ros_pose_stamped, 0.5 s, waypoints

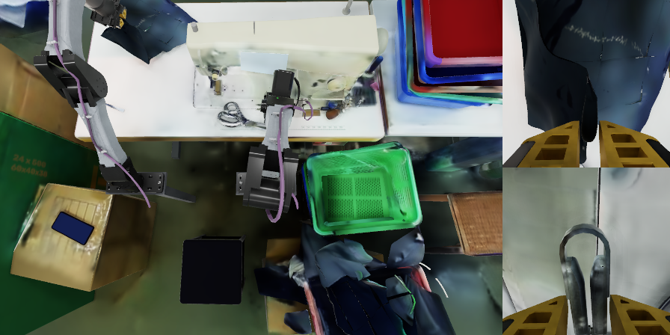R 265 -251 60, 45 5 -89, -89 2 -45, 23. L 526 255 176, 36 1 -93, 86 -40 33, 9. Camera -122 -199 873, 20 2 -98, 1 -100 -2
right_pose: {position: {x: 0.2647, y: -0.2510, z: 0.0595}, orientation: {x: -0.686, y: 0.690, z: -0.142, w: 0.183}}
right_gripper: {position: 0.0232}
left_pose: {position: {x: 0.5259, y: 0.2554, z: 0.1755}, orientation: {x: 0.822, y: 0.539, z: 0.156, w: 0.096}}
left_gripper: {position: 0.0090}

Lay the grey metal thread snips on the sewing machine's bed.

right_pose: {position: {x: 0.2980, y: -0.2449, z: 0.0402}, orientation: {x: -0.669, y: 0.696, z: -0.180, w: 0.191}}
right_gripper: {position: 0.0006}
left_pose: {position: {x: 0.5739, y: 0.2379, z: 0.1060}, orientation: {x: 0.826, y: 0.530, z: 0.164, w: 0.104}}
left_gripper: {position: 0.0000}
